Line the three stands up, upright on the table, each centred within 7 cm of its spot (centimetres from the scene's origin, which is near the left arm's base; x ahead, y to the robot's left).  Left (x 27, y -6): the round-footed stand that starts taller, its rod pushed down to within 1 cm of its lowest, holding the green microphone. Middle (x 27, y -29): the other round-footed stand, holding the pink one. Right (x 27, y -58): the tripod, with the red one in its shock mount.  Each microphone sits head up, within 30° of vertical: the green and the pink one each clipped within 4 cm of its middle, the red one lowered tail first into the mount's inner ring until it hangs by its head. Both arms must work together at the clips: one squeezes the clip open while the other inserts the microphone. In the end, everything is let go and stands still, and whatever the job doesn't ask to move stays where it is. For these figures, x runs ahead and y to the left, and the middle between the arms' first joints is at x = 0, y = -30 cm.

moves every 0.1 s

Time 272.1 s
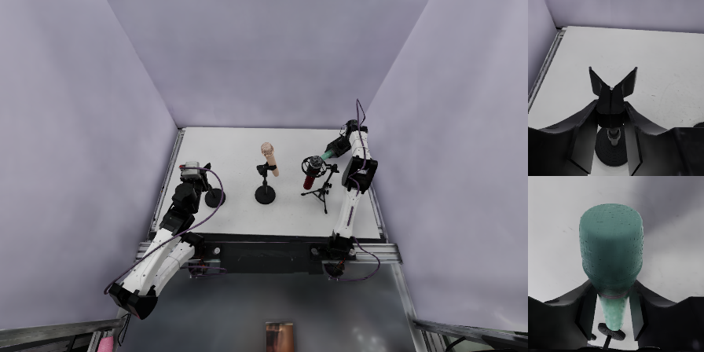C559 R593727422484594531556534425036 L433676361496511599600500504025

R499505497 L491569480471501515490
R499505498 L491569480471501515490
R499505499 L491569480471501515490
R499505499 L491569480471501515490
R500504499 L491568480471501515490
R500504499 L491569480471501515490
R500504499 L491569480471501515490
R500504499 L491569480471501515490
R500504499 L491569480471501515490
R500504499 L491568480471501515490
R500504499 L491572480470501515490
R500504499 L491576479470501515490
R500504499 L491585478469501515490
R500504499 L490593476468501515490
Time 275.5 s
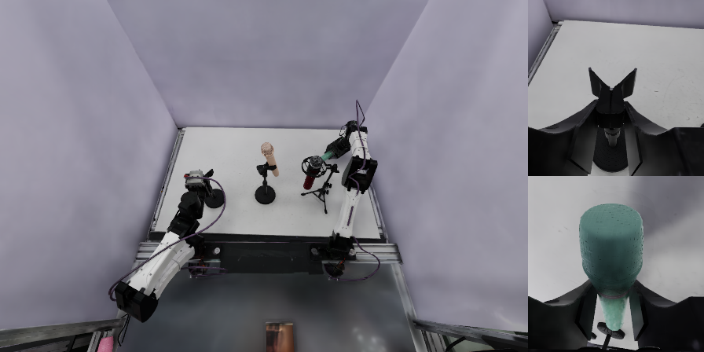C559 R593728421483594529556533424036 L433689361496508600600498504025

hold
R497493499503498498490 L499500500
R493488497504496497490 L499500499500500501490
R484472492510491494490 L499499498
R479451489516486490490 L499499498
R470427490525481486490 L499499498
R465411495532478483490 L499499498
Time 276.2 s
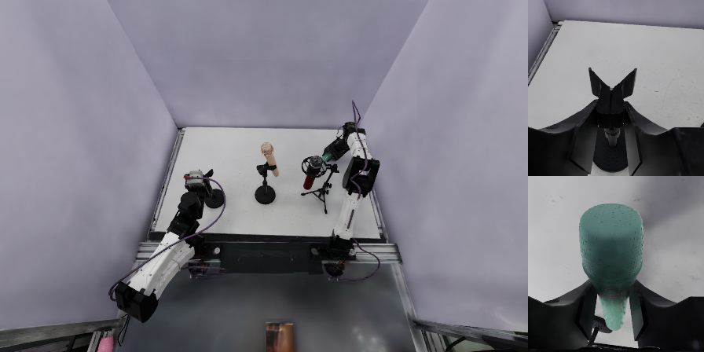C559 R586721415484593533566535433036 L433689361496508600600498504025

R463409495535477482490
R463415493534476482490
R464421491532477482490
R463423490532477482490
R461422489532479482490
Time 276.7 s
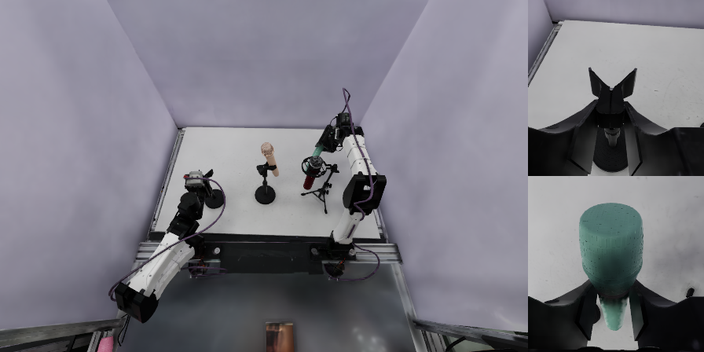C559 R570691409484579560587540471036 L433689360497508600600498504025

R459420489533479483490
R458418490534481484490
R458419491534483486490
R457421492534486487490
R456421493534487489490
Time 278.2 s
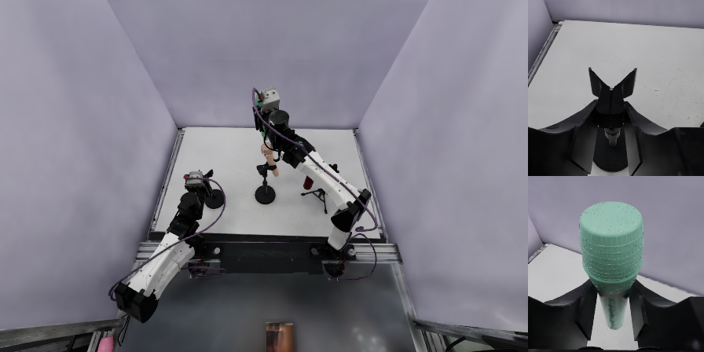C559 R496626400468499595594490532036 L433689360497508600600499504025

R438481506523515499490
R442491503517513500490
R447506499509509502490
R449517496502504503490
R451531492495498505490
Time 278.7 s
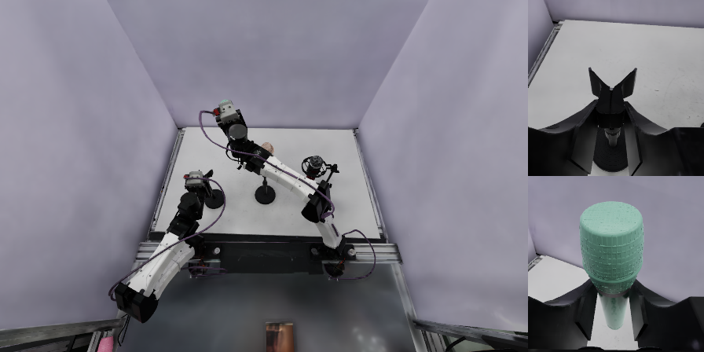C559 R468634401472491596594480526036 L433689360496508600600499504025

R451541490490492506490
R452552487485486507490
R450559486482480509490
R447563483480475511490
R445568480478471512490
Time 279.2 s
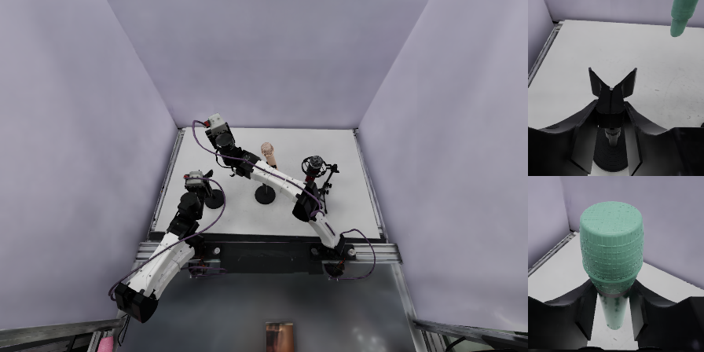C559 R453652399458504591590487542036 L433689360496508600600499504025

R445573479478469513490
R447574479478467513490
R454562482481471514490
R461544486485474516490
R472519490491482515490
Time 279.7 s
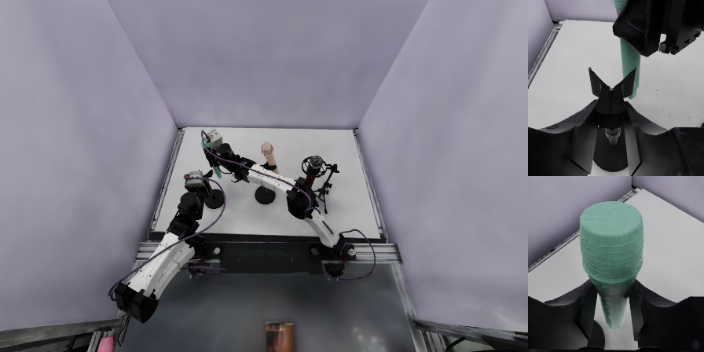C559 R437683393429524566570509571036 L433689360496508600600499504025

R479501491496488514490
R486489494499494512490
R490485497501497510490
R494488499501499508490
R495490500501500507490
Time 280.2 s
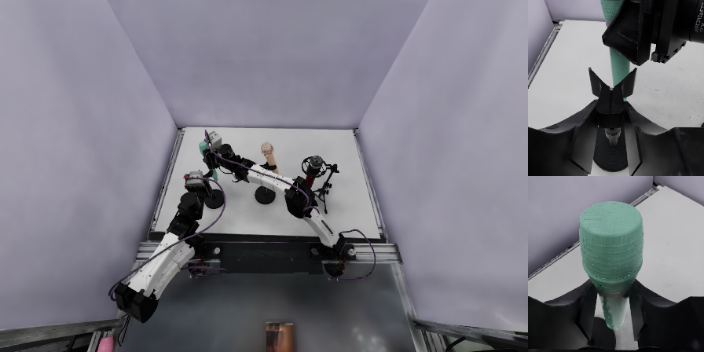C559 R433685390421523557561517577036 L433689360496508600600499504025

R496490501501501507490
R496490502501501507490
R497491502502501506490
R498493501502501504490
R499495501
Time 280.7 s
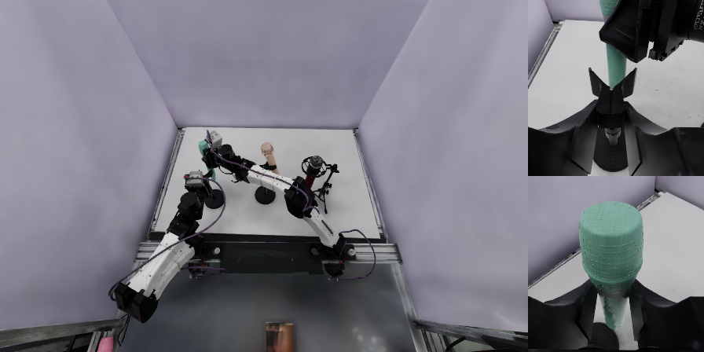C559 R432684391420519558560520577036 L433689360496508600600499504025

R499496500
R500497500
hold
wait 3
R500499498500499500490
R499498496500498500490
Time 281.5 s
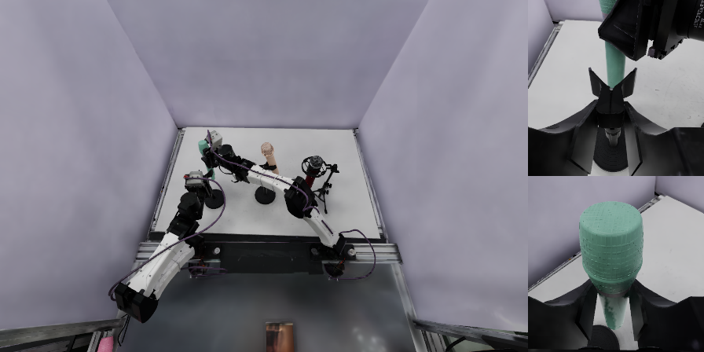C559 R432684391420517558560520577036 L433689360496508600600499504025

R498497489500495501490
R497494483500493502490
R498490477500490502490
R498479473501489504490
R498474467501487504490
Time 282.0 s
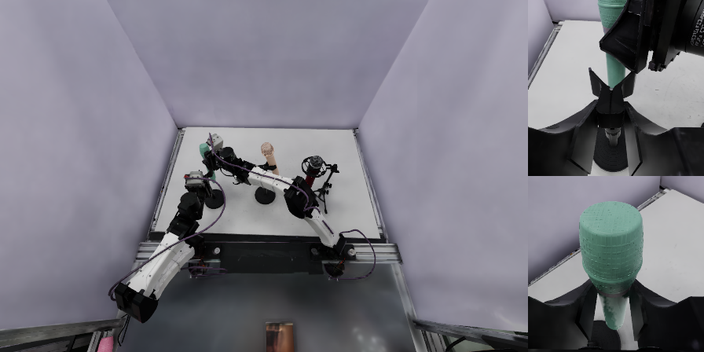C559 R432687388418518555557521579036 L433689360497508600600500503025

R498474462501485504490
R497474463502486505490
R497474465502487505490
R497476472502489504490
R497478478502491504490
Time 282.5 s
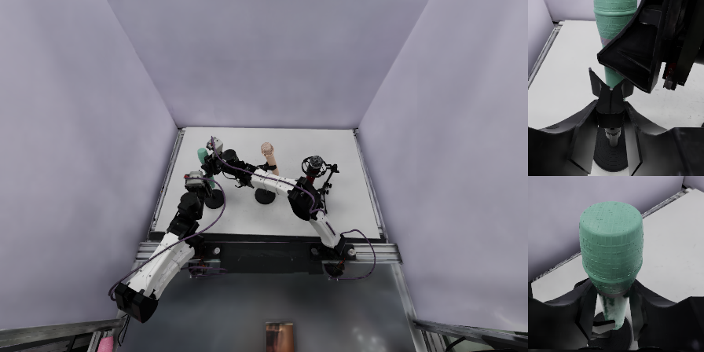C559 R432685380412517545548523585036 L433689360497508600600500503025

R498479484502494503490
R499479488502495503490
R500479489502496503490
R500479489502496503490
R500479490502497502490
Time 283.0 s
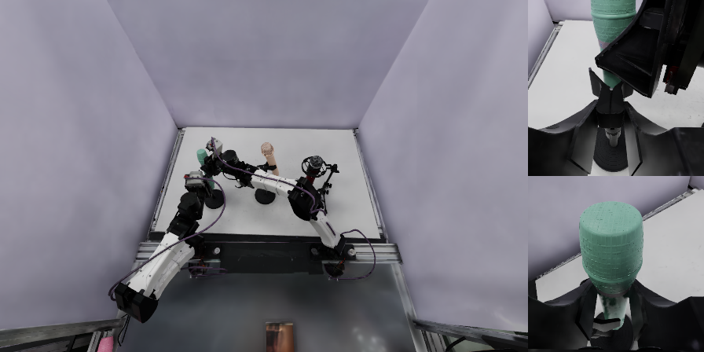C559 R432685379411516543546523586036 L433689360497508600600500503025

R500480491502497502490
R500483494502498502490
R500490497
R500498500
R500503501
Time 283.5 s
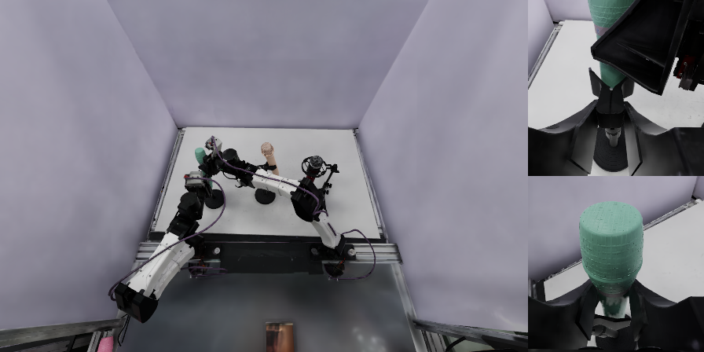C559 R432679376410513541543523587036 L433689360497508600600500504025

R500503502
R500503501
R499503501
R499503501
R500503501
R499503501
R499502501
R499502501
R499502501
R499502501
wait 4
R499502501
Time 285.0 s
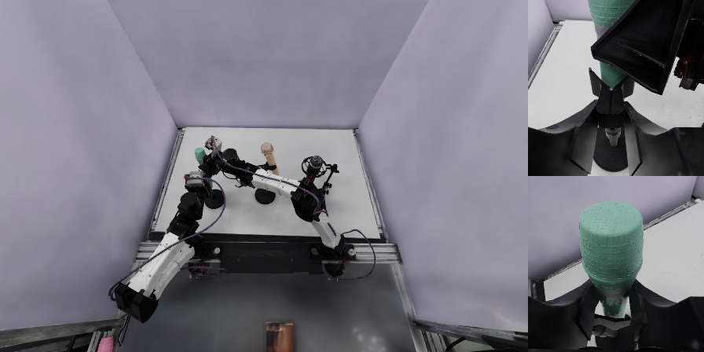C559 R432679376410513541543523587036 L433689360496508600600500504025

R500503501
R500503501
R500503501 L500500500500500500533
R500503501 L499500500500500500533
R500503501 L499500500500500500531
R500502501 L500498500
R500502501 L502495501
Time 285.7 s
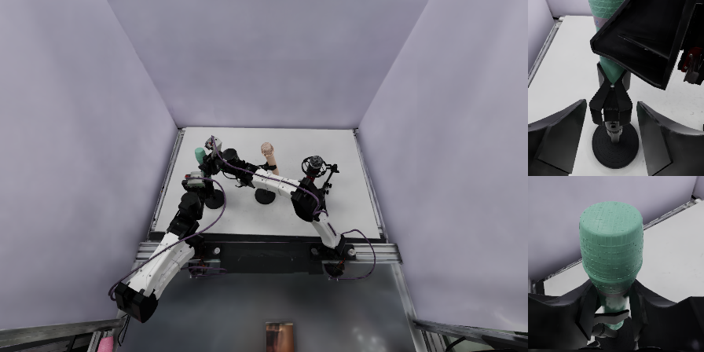C559 R432679377410513541543523587036 L433690360496511599600501504057

R500502501 L502494501
R499502501 L501494501
R499502501 L501494501
R499502501 L501494501
L501495501
L501496501
L501498500
hold
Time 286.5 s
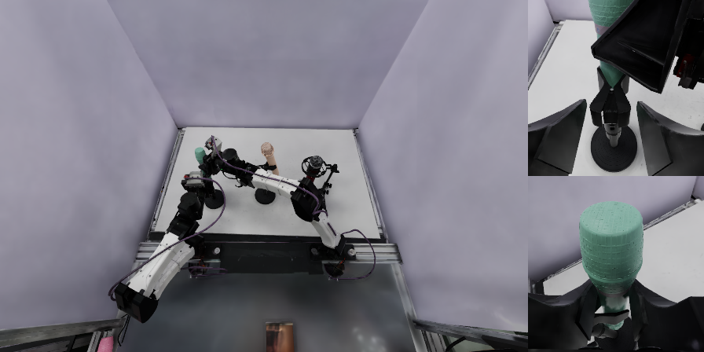C559 R432679377410513541543523587036 L433689360496508600600500504057

hold
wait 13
R500500500500500500532 L500501494499500500509
R500500501500500500532 L500500489499500500509
R501500501500500500530 L500499477499500501507
R501497500 L501499468
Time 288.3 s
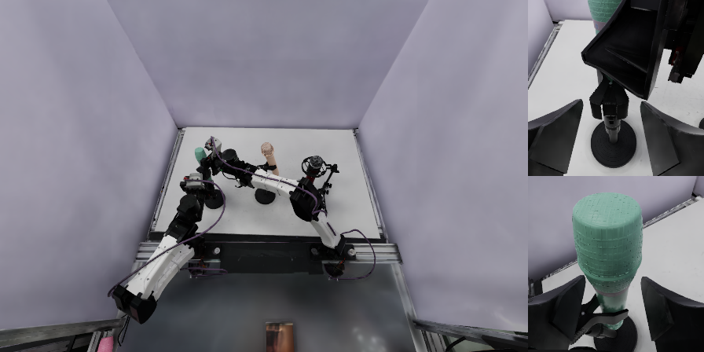C559 R431681377410514541543523587067 L434688357498507600600500502066

R510492496 L500501469
R518491492 L496504475496497501500
R532490486 L491507487495494502500
R544481480 L490504493496494501500
R548472477502499502500 L492497496498495499500
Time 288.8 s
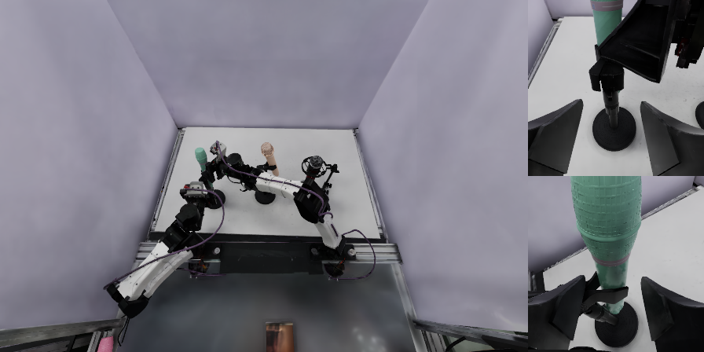C559 R438683373410516541543524587067 L435689350499509600600502501066

R547473479502499503500 L495494497500497498500
R535475488503500503500 L497492498500498497500
R526479493503500503500 L498491498501498497500
R515481497503500503500 L499491498501499497500
R511485497503500503500 L499494499
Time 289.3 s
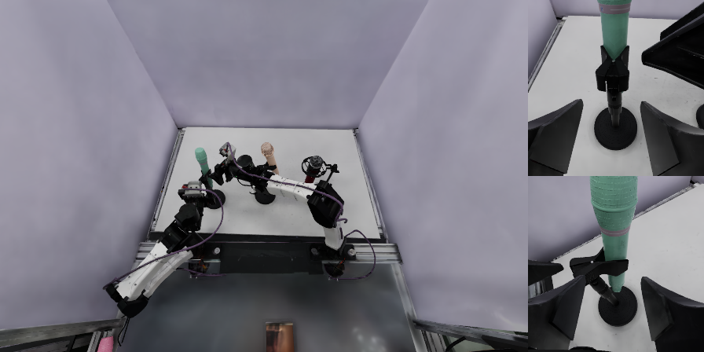C559 R447680369410515540543524587067 L434688349497509600600501503066

R510485498503500502500 L500498499
R510484498503500503500
R510483498503500503500
R510483498503500503500
R509483499502500502500
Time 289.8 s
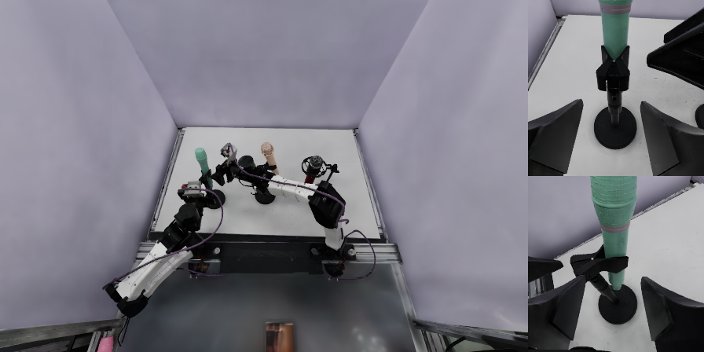C559 R448679368410515540543524587067 L433688349496509600600500504066

R505485500502500502500
R502493500
hold
R499506500
R499506500
R499506500
R499506500
R499506500
R499506500
R499506500
R499506500
R499505500
R499505500
R499505500
R499505500
R499504500
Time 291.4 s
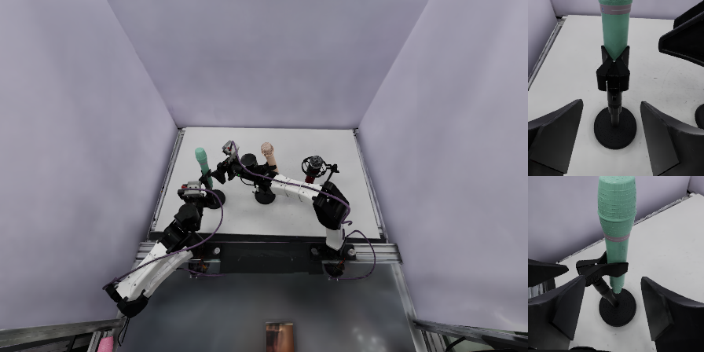C559 R449675368409512540542523588067 L433688349496509600600500504066

R499504500
R500503501
hold
hold
hold
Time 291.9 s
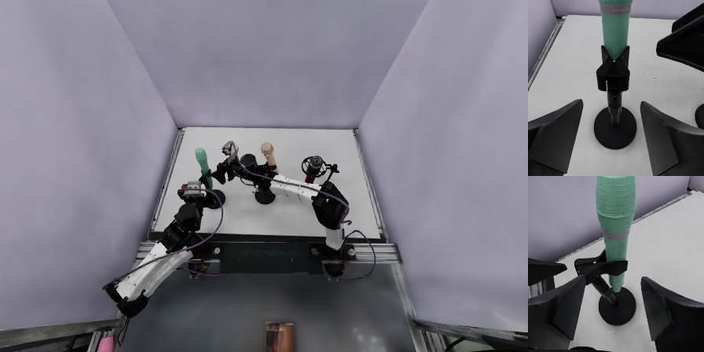C559 R449676368409513540542523588067 L433688349496509600600500504066

hold
hold
hold
hold
hold
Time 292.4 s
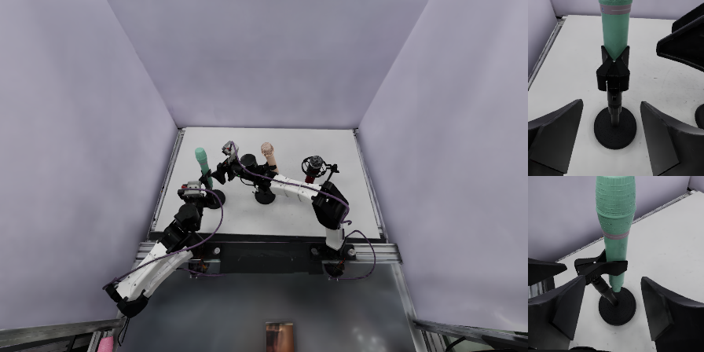C559 R449676368409513540542523588067 L433688349496509600600500504066

hold
hold
hold
hold
hold
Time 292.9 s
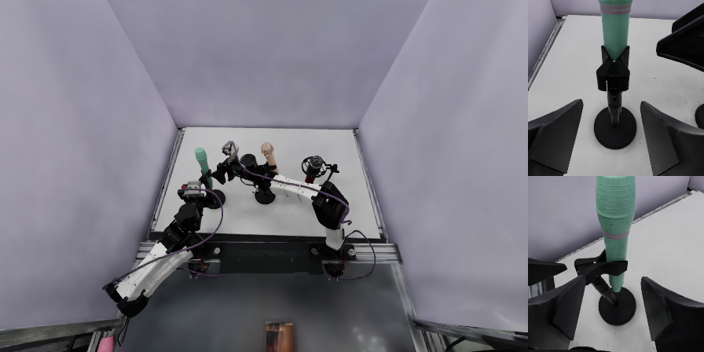C559 R449676368409513540542523588067 L433688349496509600600500504066

done
